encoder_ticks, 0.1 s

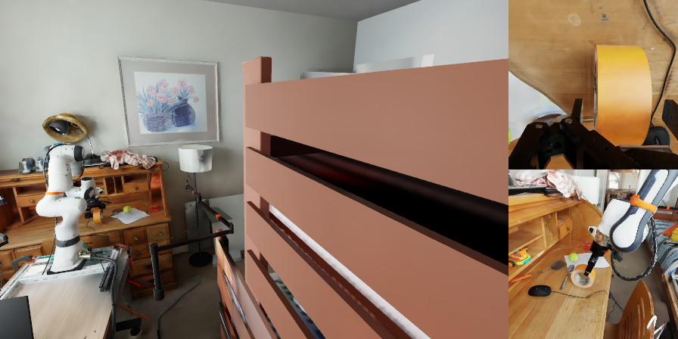R joints -8 13 9 -148 14 181 -20, 524 -7 104, 33 4 -94, -10 99 0, 79. Camera -1668 -699 1016, 92 -27 -28, -28 -96 0
1957,2198,2146,369,2203,4104,1819,79

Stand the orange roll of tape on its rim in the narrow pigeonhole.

1958,2212,2147,372,2203,4127,1818,79
